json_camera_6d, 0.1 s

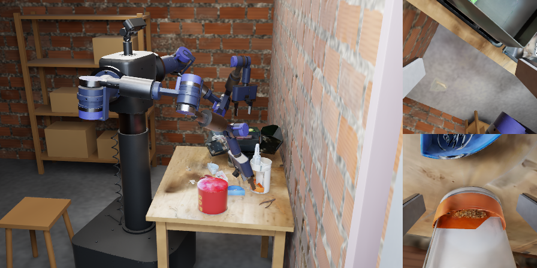R 229 237 1873, 36 82 44, -34 -33 88, 89. L 247 -126 2307, -5 93 36, -88 13 -46, 90. Camera 909, 0 -94 -34
{"right": {"position": [0.229, 0.237, 1.873], "rotation": [-0.867, 0.470, -0.163, -0.343, -0.327, 0.881], "gripper": 0.089}, "left": {"position": [0.247, -0.126, 2.307], "rotation": [0.478, 0.342, -0.809, -0.877, 0.133, -0.462], "gripper": 0.090}}

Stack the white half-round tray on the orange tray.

{"right": {"position": [0.223, 0.232, 1.881], "rotation": [-0.870, 0.467, -0.160, -0.339, -0.328, 0.882], "gripper": 0.090}, "left": {"position": [0.247, -0.126, 2.307], "rotation": [0.478, 0.343, -0.809, -0.877, 0.133, -0.462], "gripper": 0.090}}
